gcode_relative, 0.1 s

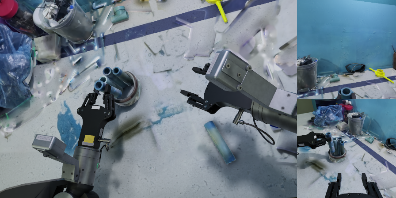R 320 -176 159, 54 76 -37, 82 -58 -1, 44. L 363 44 125, 96 -27 -6, -27 -96 0, 23. Camera 126 -244 685, 31 28 -91, -10 -94 -33

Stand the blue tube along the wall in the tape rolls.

T1 G91 G1 X0.0 Y0.0 Z0.0 A0.0 B0.0 C0.0 S43.7
T2 G91 G1 X1.0 Y-1.2 Z1.8 A0.0 B-0.3 C-0.2 S0.0
